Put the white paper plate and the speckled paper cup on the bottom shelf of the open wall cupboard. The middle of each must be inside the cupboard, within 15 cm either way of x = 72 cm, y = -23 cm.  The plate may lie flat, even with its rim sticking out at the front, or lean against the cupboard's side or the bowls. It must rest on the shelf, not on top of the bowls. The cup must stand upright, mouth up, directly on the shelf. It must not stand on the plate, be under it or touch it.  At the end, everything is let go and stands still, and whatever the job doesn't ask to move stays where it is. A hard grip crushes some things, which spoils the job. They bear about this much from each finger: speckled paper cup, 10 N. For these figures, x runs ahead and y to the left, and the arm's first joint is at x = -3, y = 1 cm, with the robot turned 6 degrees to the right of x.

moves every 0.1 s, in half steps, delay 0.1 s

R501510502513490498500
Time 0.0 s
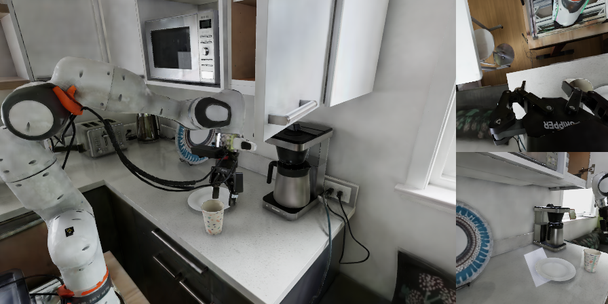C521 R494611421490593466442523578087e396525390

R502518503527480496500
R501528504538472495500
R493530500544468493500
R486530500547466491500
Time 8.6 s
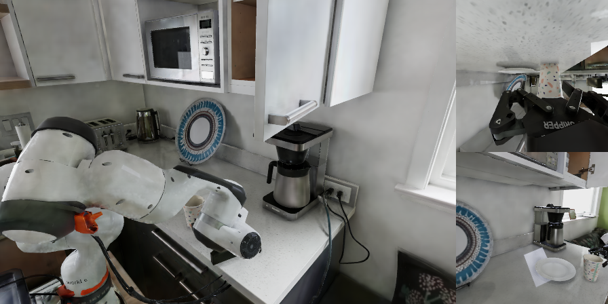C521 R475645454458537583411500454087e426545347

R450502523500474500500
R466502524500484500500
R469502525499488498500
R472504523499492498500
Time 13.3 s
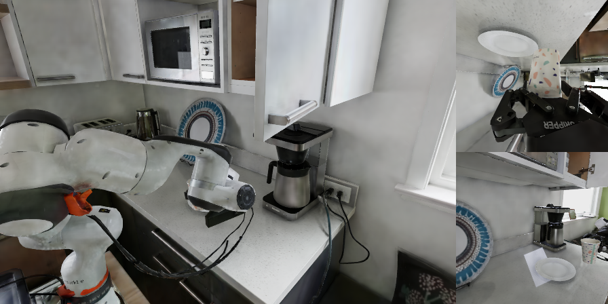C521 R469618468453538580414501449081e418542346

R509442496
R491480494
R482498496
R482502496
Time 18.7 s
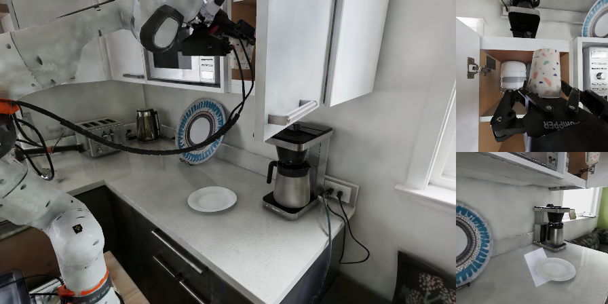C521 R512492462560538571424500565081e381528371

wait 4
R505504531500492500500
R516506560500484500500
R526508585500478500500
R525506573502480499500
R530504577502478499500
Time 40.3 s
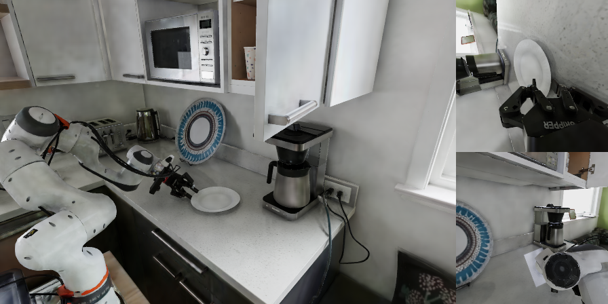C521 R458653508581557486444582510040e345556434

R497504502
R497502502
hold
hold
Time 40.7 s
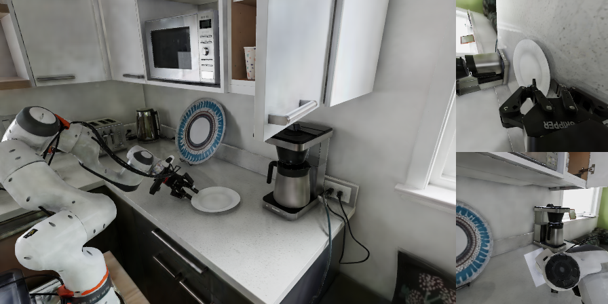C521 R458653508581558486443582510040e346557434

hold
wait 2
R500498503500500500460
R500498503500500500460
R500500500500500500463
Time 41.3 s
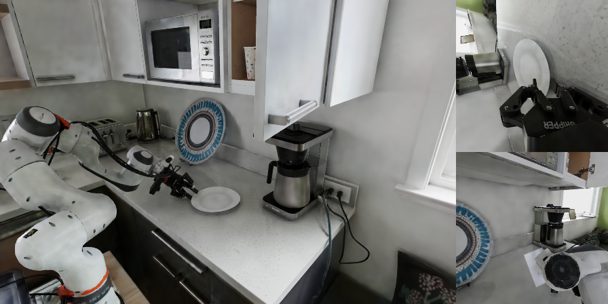C521 R458653508581558486443582510033e346557434

R500500500500500500472
R502500499500500500482
R500500500499500498492
hold
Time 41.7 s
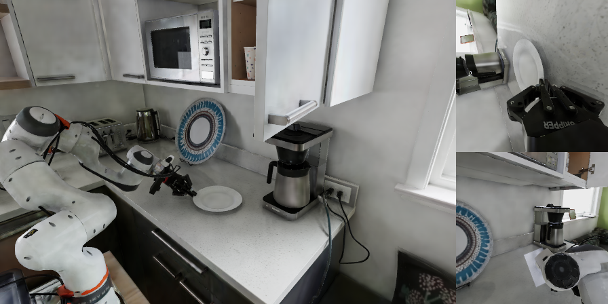C521 R458653508581558486443582510004e346557434

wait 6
R500464497
R502428496
R507388473
R508364450500500500497
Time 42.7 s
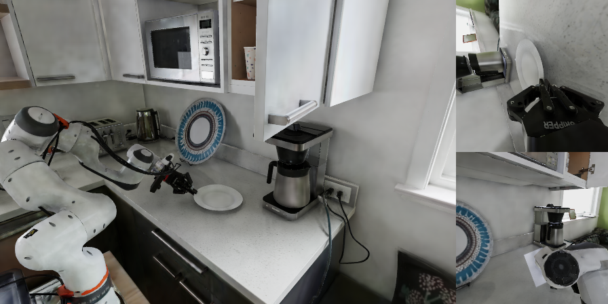C521 R460648509582556487445583509003e345556432

R505360425500498503500
R506370405499498506500
R500424417496498508500
R495476437497500510498
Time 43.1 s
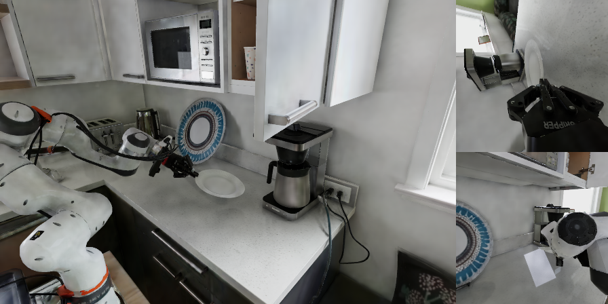C521 R463624503585552488449585510002e343550421

R493512459496500508498
R492520469496502508498
R496518473496502505498
R494516477497502507498
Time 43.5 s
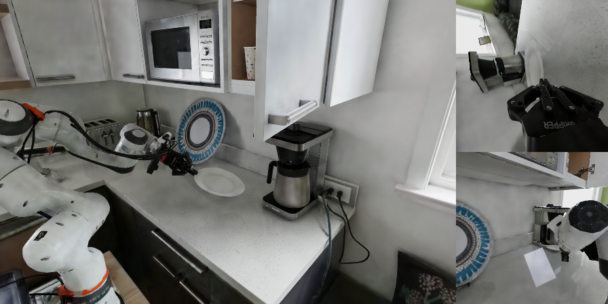C521 R463621500584553488447585509002e343547415

R495512479497502507498
R495508486
R497504492
hold
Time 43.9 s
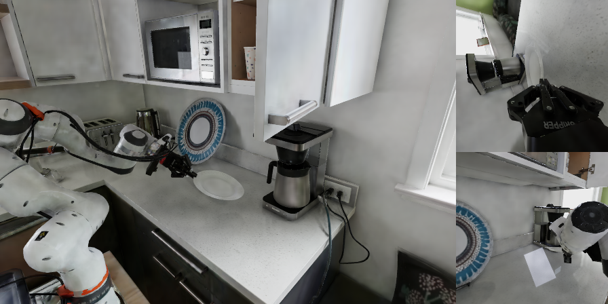C521 R462623497582555487445583508002e344546414

hold
hold
R501496502
R501496502
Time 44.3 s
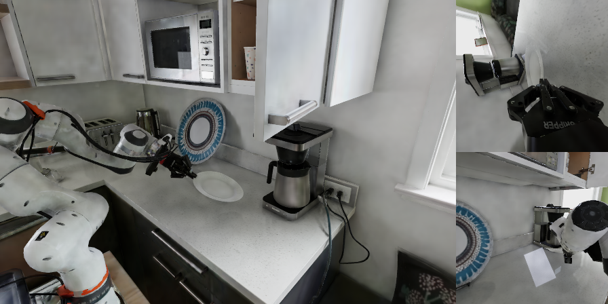C521 R462624497582556487444583508002e345545413

R501496502
R501496502
R501496502
R501496502
R501496502
R509454479499498496498
R516410457501498494498
R521376436501496494498
R520364422501496494498
R518366416500494493498
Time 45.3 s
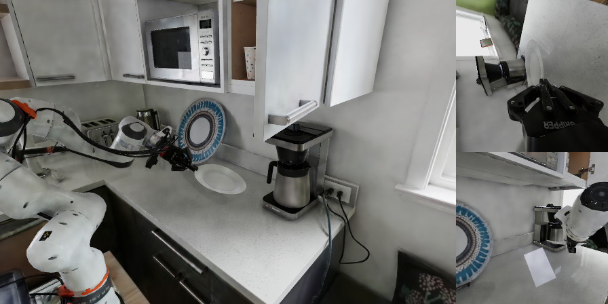C521 R465610492583555488446584508002e344544406

R519368413500494493499
R519368413499494491499
R519368413497496492499
R519368413497496492498
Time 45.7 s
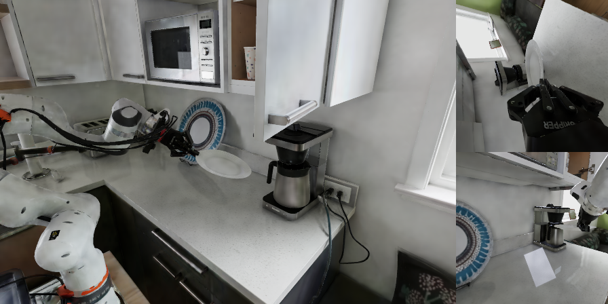C521 R469589480584553490447585507002e341544393

R517370414498496494498
R520368417498496494499
R517366421498496494499
R520364424498494494499
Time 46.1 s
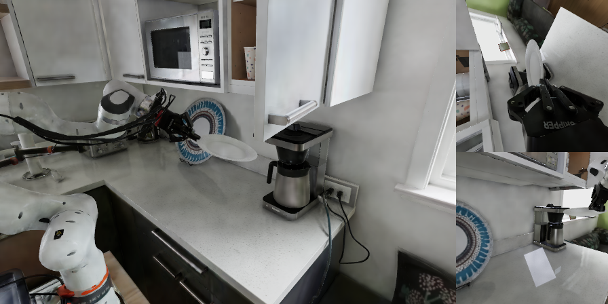C521 R473568468586550491450586506002e338547384

R521364426498494494499
R525364428498492494499
R529366430498490494498
R538368433499484491498
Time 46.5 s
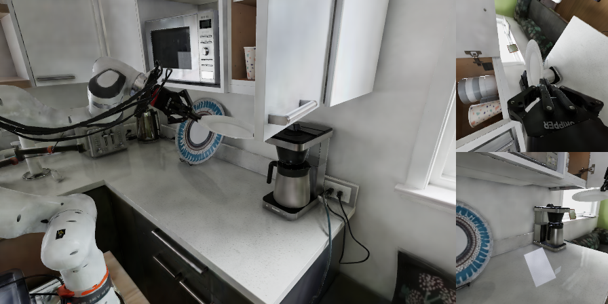C521 R476546455588547494453588504002e338548377

R545370436499480488498
R555372439498474484498
R562372446500470480498
R567374450502466479498
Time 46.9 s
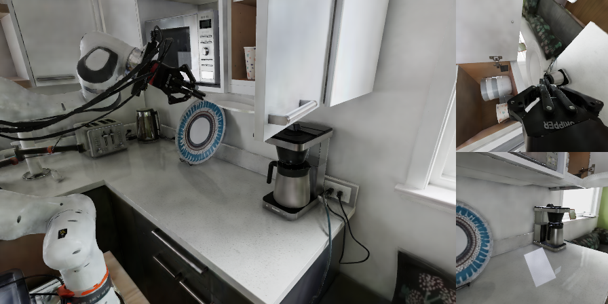C521 R483526442591542501458591500002e341547371

R571374454502464479498
R554412479501474484498
R537448503500482490498
R521476522498490494498
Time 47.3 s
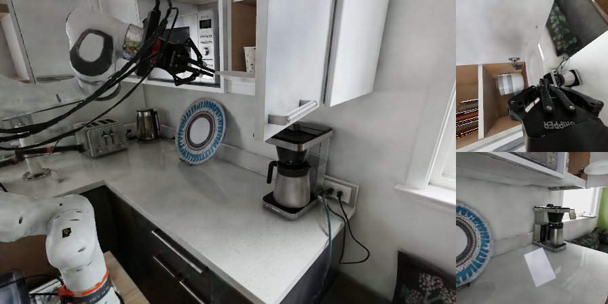C521 R491510432593534513466594496002e345546364

R513486528498494494498
R510488525499494496498
R509490523499496496498
R507492520
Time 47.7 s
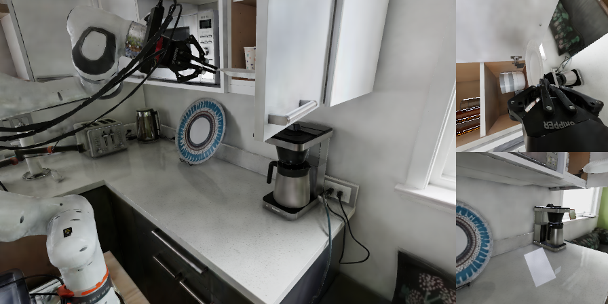C521 R492509433593533515468594495002e347545363

R505494514
R502496506
hold
hold
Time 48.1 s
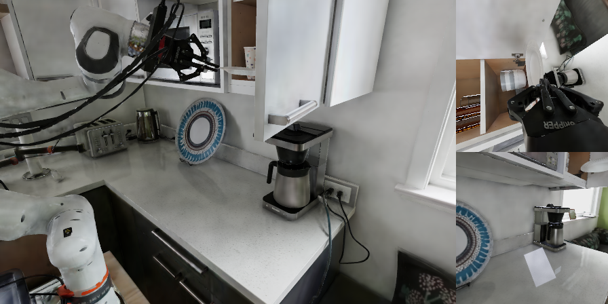C521 R493508436593532517469595494002e348544364

R499500496
R499502496
R499502496
R499502496
R499502496
R499502496
R499502496
R499502496
R526510509502492499498
R551516523503482498498
R569524534503476498498
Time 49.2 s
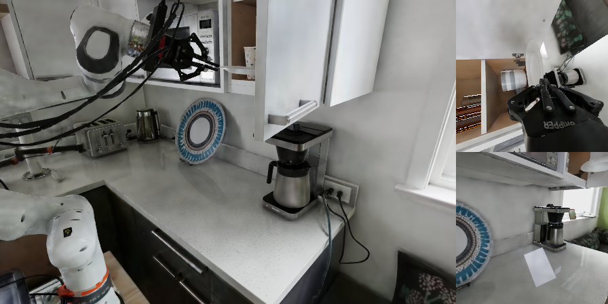C521 R494507436593531518469595495002e349543364

R583532547503470500498
R587534556503468500498
R581530558502468499498
R580526561502468499499
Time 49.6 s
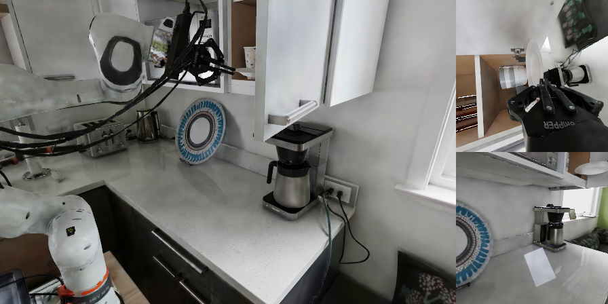C521 R506511439591529529471596493002e358539362

R573522558502470499499
R567516553502472499499
R551506544503478500499
R542502541503484500499
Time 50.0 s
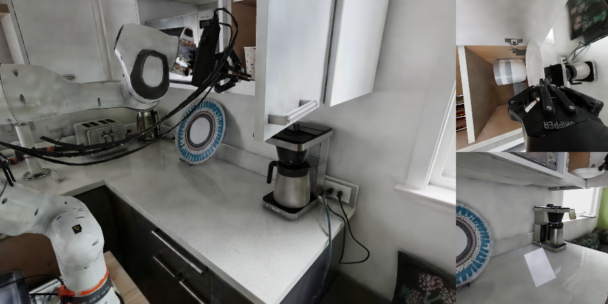C521 R516516445587528540473596491002e369535360

R532498541502488499499
R528500539500492500499
R524500534500494500499
R522500531501494502499
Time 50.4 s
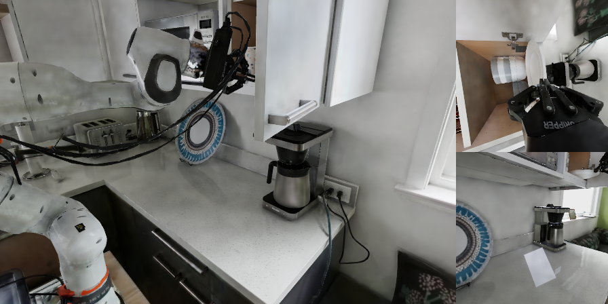C521 R521517449586528544474596490002e375533360

R520500528501494502498
R518500529
R518502529
R518502529
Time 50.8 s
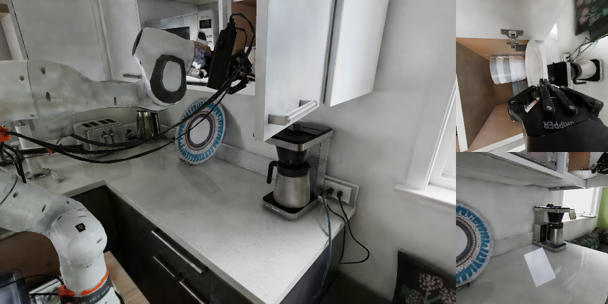C521 R523517451585528544474596490002e377532362

R515502524
R511500522
R507500517
R506500515
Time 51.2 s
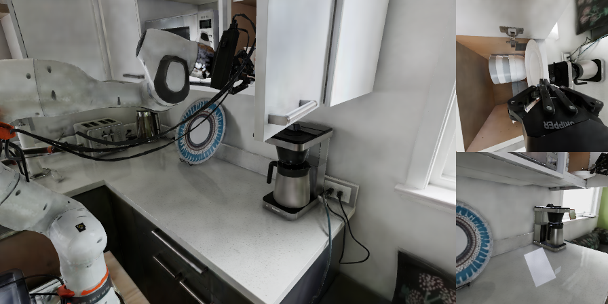C521 R524517453585527544475596489002e379531363

R503500515
R503500515
R505500514
R503500510
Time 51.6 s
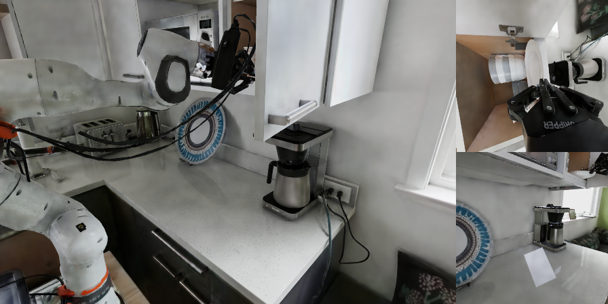C521 R525517454585528545474596490002e379531364

R502500506
hold
hold
hold
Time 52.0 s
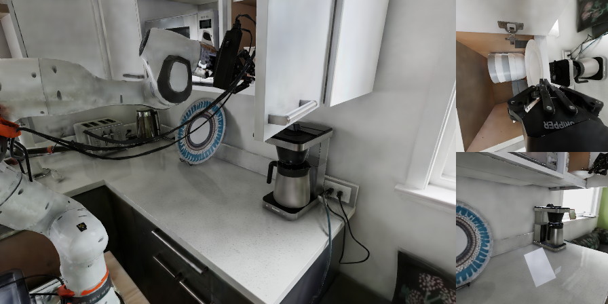C521 R525517455584528546474596490002e381530364

hold
R499502498500500500530
R499502498500500500530
R499502498500500500528
R499500498500500500519
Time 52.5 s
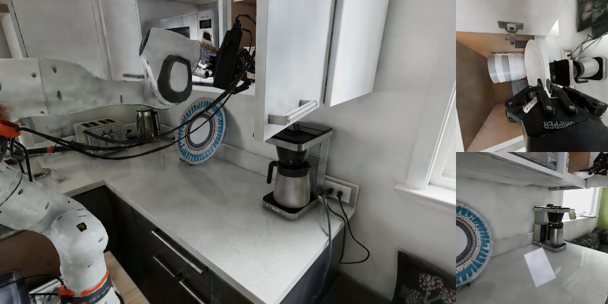C521 R525517455584528546474596490018e381530364

R499500498500500500509
hold
hold
hold
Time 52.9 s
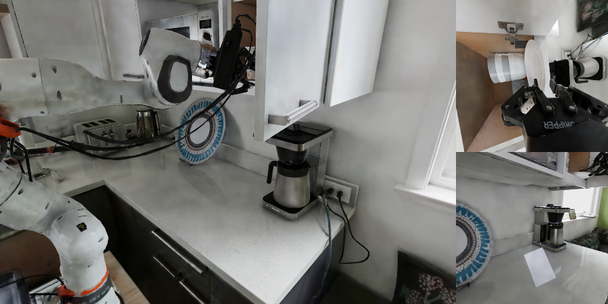C521 R525517455584528546474596490032e380530364

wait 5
R476496487500500500540
R455492475500500500540
R455492475500500500540
R445494471498500501540
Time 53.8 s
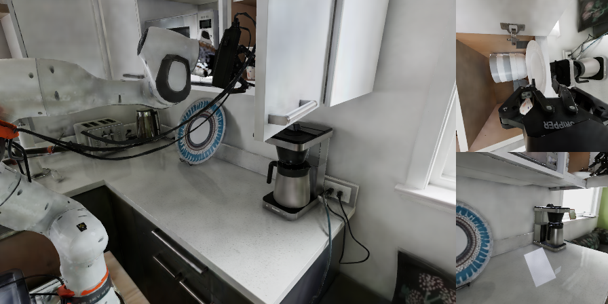C521 R524515454584527547475596491048e379531363

R442498470497502502534
R445500471497502502526
R449502473495502503516
R457506474495504503508
